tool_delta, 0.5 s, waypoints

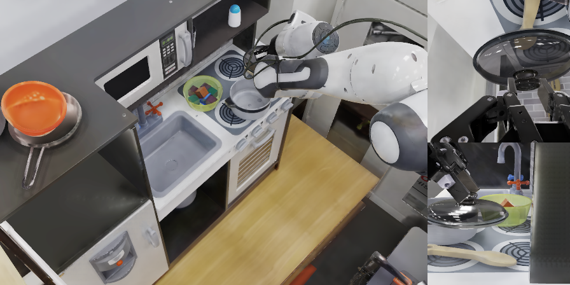R 149 918 955, -29 73 62, -90 2 -44, 31. Camera 1031, 0 82 57, 100 0 0

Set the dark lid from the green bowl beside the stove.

R527438531502499504469
